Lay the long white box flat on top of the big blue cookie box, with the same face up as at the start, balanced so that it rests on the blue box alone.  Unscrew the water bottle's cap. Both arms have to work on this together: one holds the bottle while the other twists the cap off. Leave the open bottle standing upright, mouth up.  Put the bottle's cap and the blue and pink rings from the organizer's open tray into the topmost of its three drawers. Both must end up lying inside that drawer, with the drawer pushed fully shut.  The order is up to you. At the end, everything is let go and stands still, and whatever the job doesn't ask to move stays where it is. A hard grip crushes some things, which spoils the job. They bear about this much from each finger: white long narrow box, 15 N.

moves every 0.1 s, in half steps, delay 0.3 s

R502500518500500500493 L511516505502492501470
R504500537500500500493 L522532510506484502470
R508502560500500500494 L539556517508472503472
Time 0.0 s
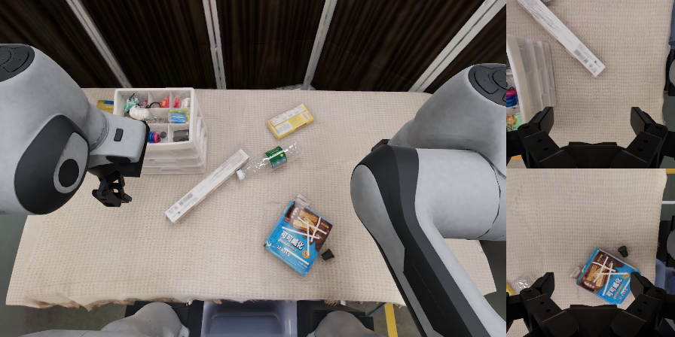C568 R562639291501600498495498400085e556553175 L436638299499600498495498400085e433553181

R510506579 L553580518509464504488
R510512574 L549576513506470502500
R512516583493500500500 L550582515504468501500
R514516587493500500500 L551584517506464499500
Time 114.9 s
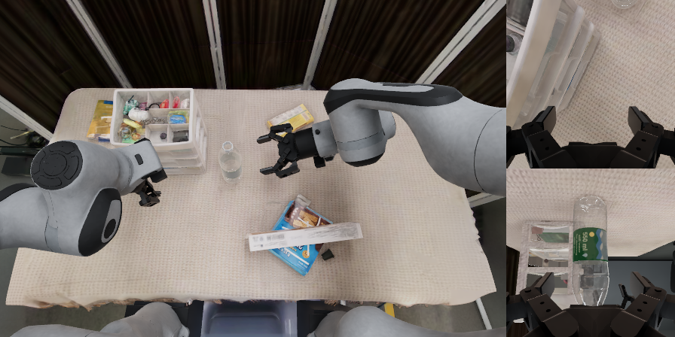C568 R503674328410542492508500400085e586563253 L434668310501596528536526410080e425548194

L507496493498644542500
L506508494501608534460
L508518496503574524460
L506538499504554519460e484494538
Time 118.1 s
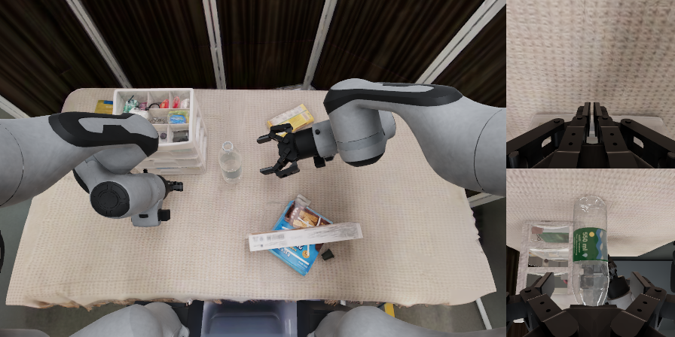C568 R503674328410542492508500400085e586563253 L436700317502592539400502499005e423553250

L494498501
hold
hold
hold
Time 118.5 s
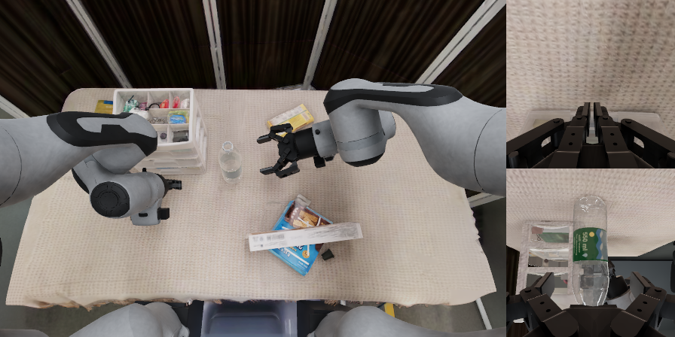C568 R503674328410542492508500400085e586563253 L435700318501591541400501499006e423553250

hold
hold
hold
L500498507504498501500
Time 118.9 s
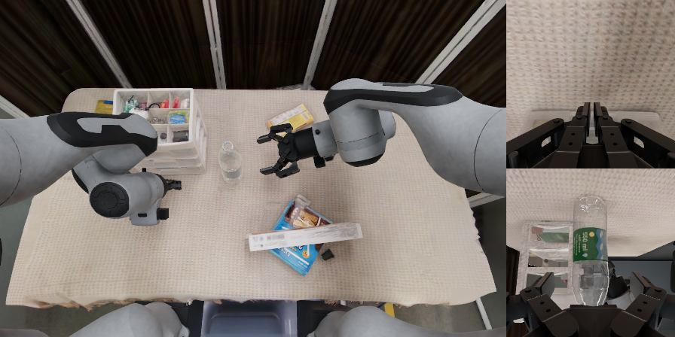C568 R503674328410542492508500400085e586563253 L434700318501591541400501500006e423553250

L500500517510498499500
L501500527514498500500
L505500532516498498500
L505502525511498498500e470506502
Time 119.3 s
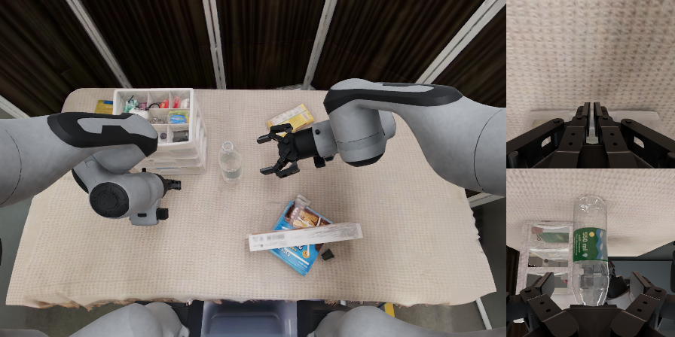C568 R503674328410542492508500400085e586563253 L434700318500591542400500500006e423553250

L503506521507498497500e465508505
L500510517504498498500
L498512511
L502512511
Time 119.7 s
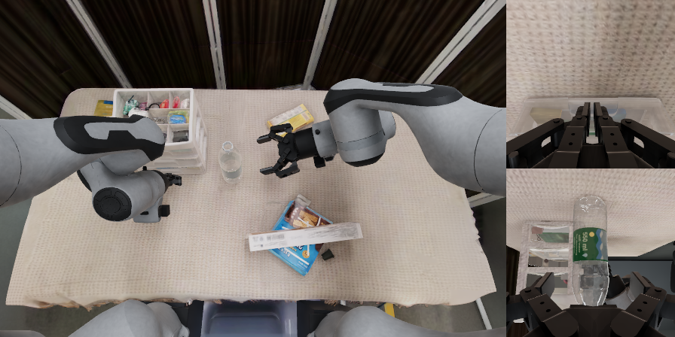C568 R503674328410542492508500400085e586563253 L435699323500587549400500500006e422553249

L506510516e467514514
L507510519e465514513
L505510521
L503512517
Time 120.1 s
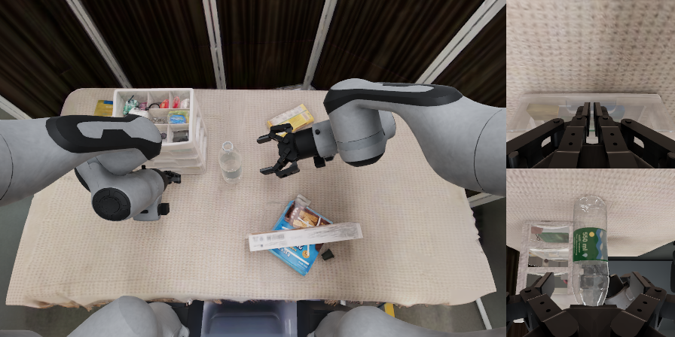C568 R503674328410542492508500400085e586563253 L434699325500586550400500500006e419553249

L503510517
L504510515
L504508512
L504508512
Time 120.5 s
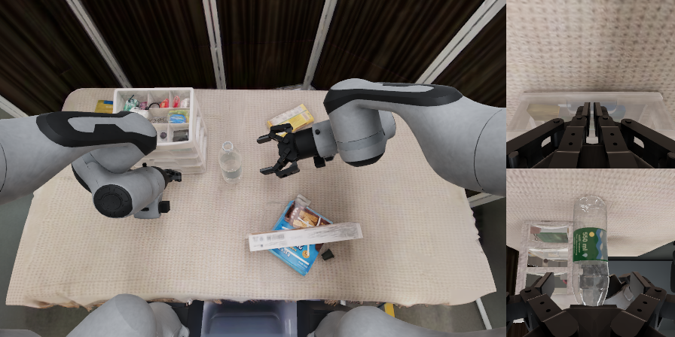C568 R503674328410542492508500400085e586563253 L434699326500587550400499500006e417554250

L504508512
L505508511
L504508508
L502506504
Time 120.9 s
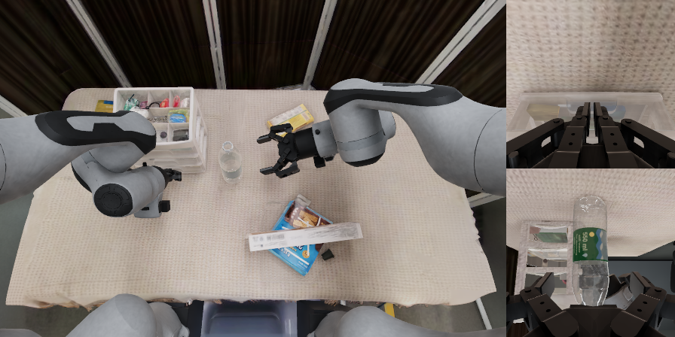C568 R503674328410542492508500400085e586563253 L434699327500587550400500500006e417554250

L502504501
hold
hold
hold
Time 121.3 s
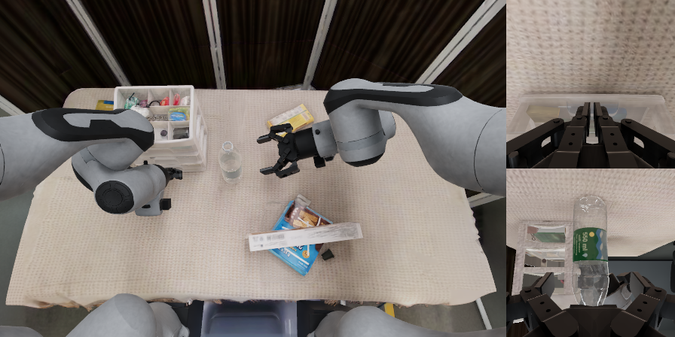C568 R503674328410542492508500400085e586563253 L434700328500587550400501499006e415555251

hold
L502498487
L501496474
L501492455
L499488437
L494470426e541464436
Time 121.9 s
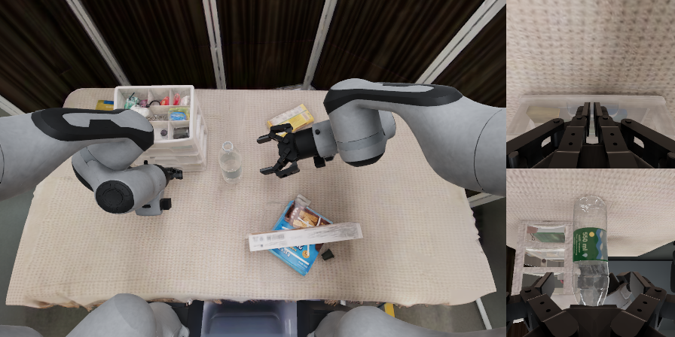C568 R503674328410542492508500400085e586563253 L434700328500587550400501499006e414555251

L488450425e572454418
L480430436500498507540
L469436436498498511540
L466428436496496514540
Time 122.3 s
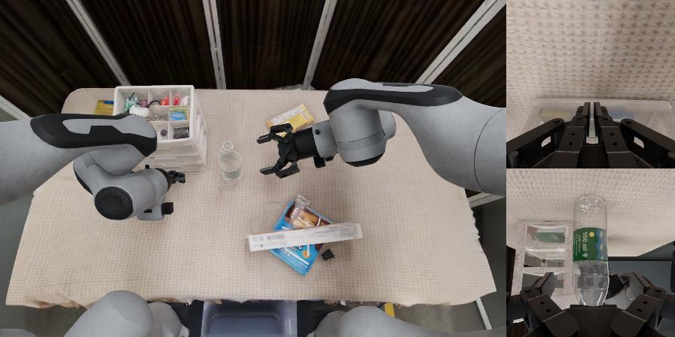C568 R503674328410542492508500400085e586563253 L438699325504586550400504501006e414554248

L462422431492496516540
L459414424490496515540e534468349
L458432426487494513533e520476366
L462442431488494511521e512480378
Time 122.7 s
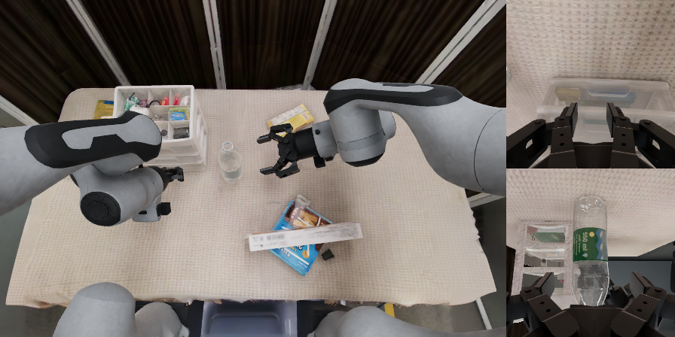C568 R503674328410542492508500400085e586563253 L440687324506584554400507502040e419549238

L462452438488496511508e512484392
L467458444490498508500e512486407
L474466449491500506500e511490419
L480478451492502504500e510492435
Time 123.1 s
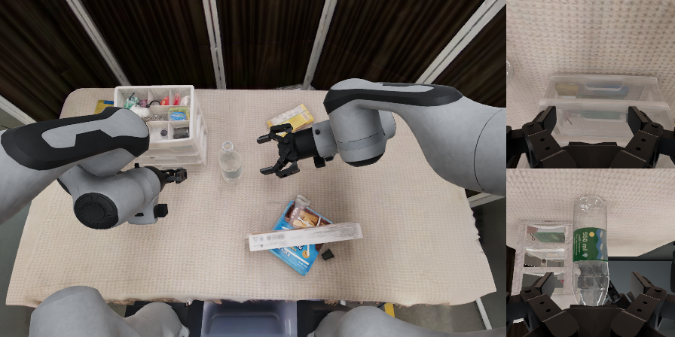C568 R503674328410542492508500400085e586563253 L438682321503584554400504500079e422547231

L486496445492502502500e511494452
L500516440489500498500
L511534437487498494500
L520546439484500494500
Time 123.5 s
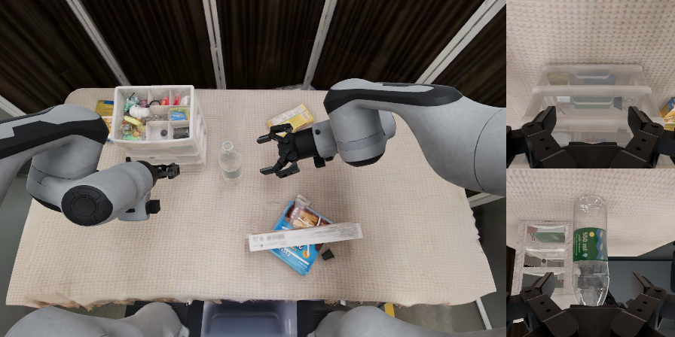C568 R503674328410542492508500400085e586563253 L434675322499584554400499499079e422546223

L517550442484498494500
L515550442484498494500
L511542452486498496500
L505530467491498496500
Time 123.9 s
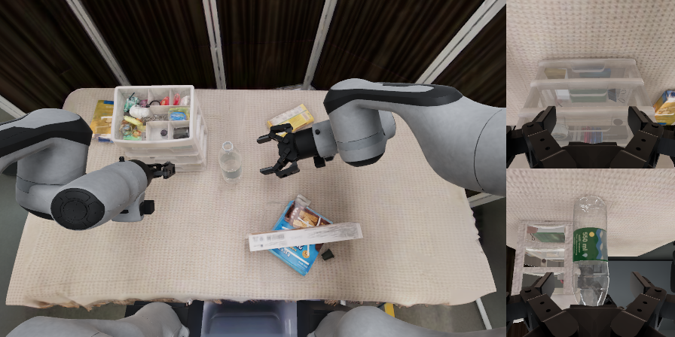C568 R503674328410542492508500400085e586563253 L433672321499583556400498500079e422546218

L497516486494498498500e507500519
L494508498e507500519
L497504505
L498502506
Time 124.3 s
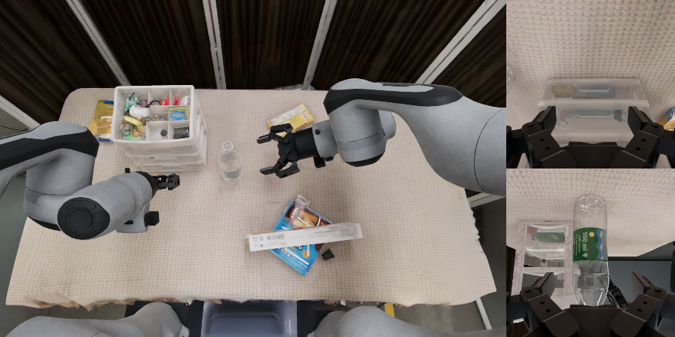C568 R503674328410542492508500400085e586563253 L435677314500586551400500499079e422546218

L498502506
L498502506e509500518
L498502506e508500517
L498500506e508500517
L498500506
L499500504
hold
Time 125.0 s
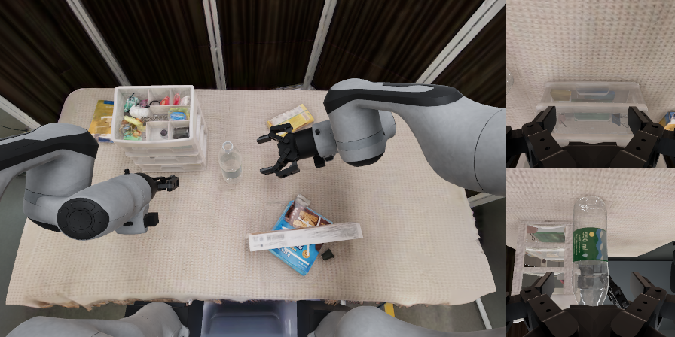C568 R503674328410542492508500400085e586563253 L435678314500587550400501499079e422546219

hold
hold
hold
L496498499
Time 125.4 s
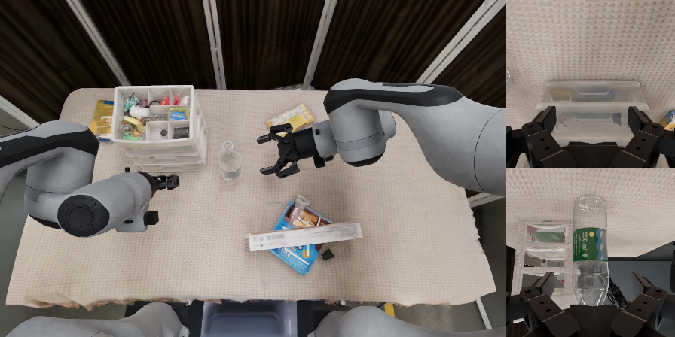C568 R503674328410542492508500400085e586563253 L435678315500587550400500500079e423546220

L496498499
L496498499
L496498499
L496498499
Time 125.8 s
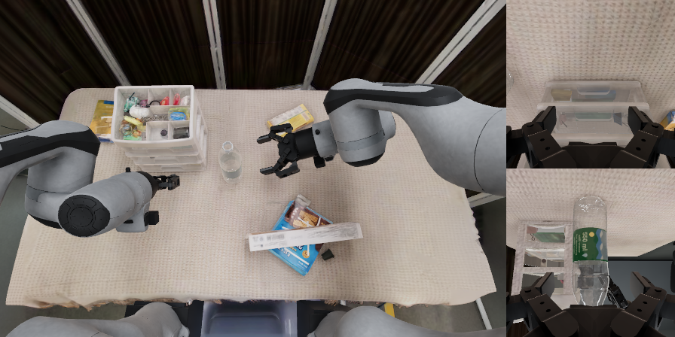C568 R503674328410542492508500400085e586563253 L435678315500587550400500500079e423546220

L496498499
L496498499
L496498499
L496498499
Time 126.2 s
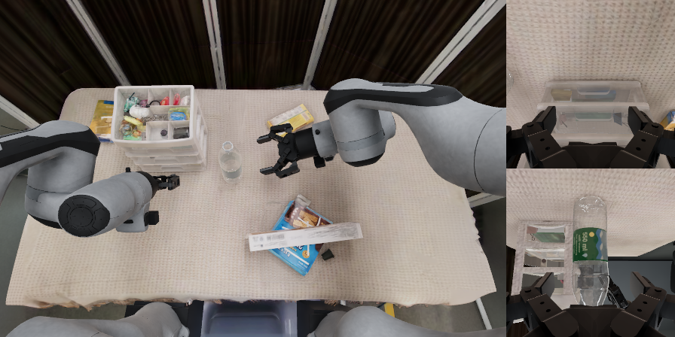C568 R503674328410542492508500400085e586563253 L435678315500587550400500500079e423546220

L496498499
L496498499
L497498498
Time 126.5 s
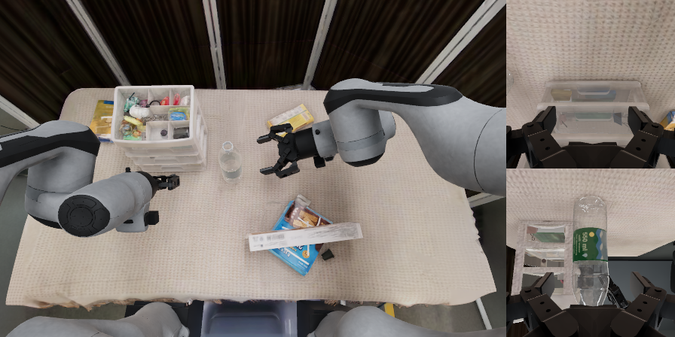C568 R503674328410542492508500400085e586563253 L435678315500587550400500500079e423546220

done
